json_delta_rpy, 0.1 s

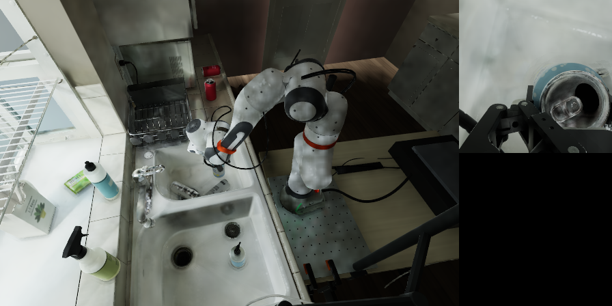R 358 -201 -68, -26 -10 -96, -35 94 0, 66. Camera 398 486 900, -9 -61 -78, -99 15 0

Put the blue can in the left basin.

{}
